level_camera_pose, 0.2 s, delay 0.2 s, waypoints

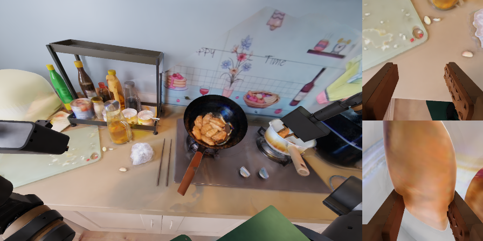R 586 406 444, -7 95 30, 56 29 -78, 26. L -302 310 203, -2 88 47, 100 0 5, 32. Base. Head -24 42. Camera 513, 8 65 76, 99 -12 0
R646601361493595530556529422026 L425578301498588547600500505032 B500500500 E500500

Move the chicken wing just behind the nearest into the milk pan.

R646605362493595530556529422022 L424577301498588547600500505032 E501499
